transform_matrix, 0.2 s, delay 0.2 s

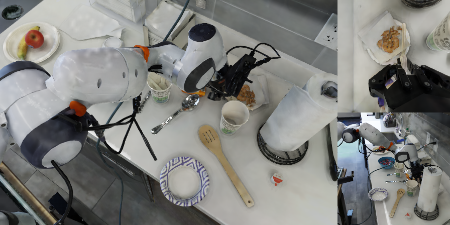R 786 -218 33, 26 -24 -94, -96 -17 -22, 24. Camera 269 -390 862, 35 30 -89, 64 -77 0
matrix: 0.102 -0.961 0.258 0.786 -0.958 -0.165 -0.236 -0.218 0.269 -0.223 -0.937 0.033; gripper: 0.024

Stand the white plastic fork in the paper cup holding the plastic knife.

matrix: 0.087 -0.963 0.256 0.786 -0.967 -0.143 -0.210 -0.206 0.239 -0.230 -0.944 0.098; gripper: 0.000
